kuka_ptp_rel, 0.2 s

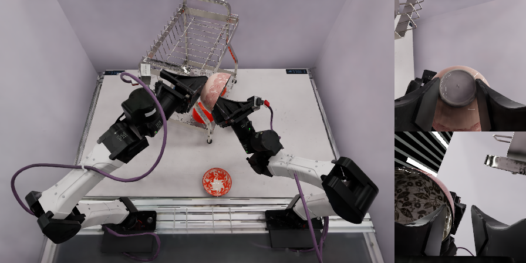R joints 46 77 36 72 10 89, 271 -11 398, 71 50 50, 37 35 -86, 35. L joints -48 65 78 -13 -16 -76, 268 33 470, 85 -52 -2, -11 -22 97, 51. Camera -177 25 969, 51 2 -86, 0 -100 -3

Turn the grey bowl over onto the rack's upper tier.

R: PTP_REL {A1 -1.53, A2 -2.18, A3 -3.30, A4 -2.07, A5 -1.20, A6 -0.07}
R: GRIP(35.5)
L: PTP_REL {A1 1.68, A2 0.50, A3 1.47, A4 -1.26, A5 2.02, A6 1.62}
L: GRIP(34.7)
